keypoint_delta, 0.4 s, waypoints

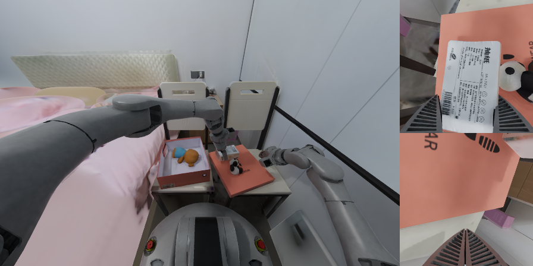R 411 573 519, 3 73 69, -43 -61 66, 0. L 151 557 527, 26 94 24, 31 15 -94, 91. Base. Camera 653, 0 59 81, 100 0 0

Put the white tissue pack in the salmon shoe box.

R500500500 L465427492499490537526504462 B500500500
